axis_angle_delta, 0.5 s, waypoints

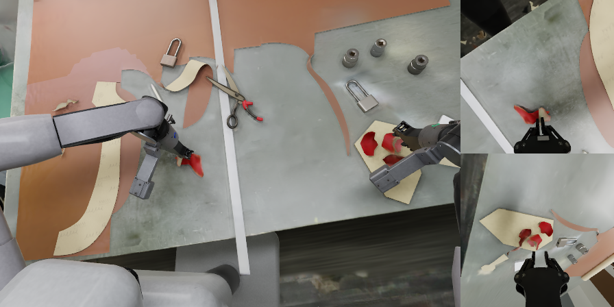R 413 -520 86, 36 0 -93, 71 65 27, 24. L 385 47 27, 1 0 -100, 35 94 1, 4. Camera 148 -206 852, 28 14 -95, 4 -99 -13

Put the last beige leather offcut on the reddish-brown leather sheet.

right position: 0.0 0.0 0.0; rotation: 0.50 -0.58 0.64 0.2; gripper: 2.4
left position: 3.0 2.8 3.6; rotation: 0.00 0.01 1.00 15.7; gripper: 0.0
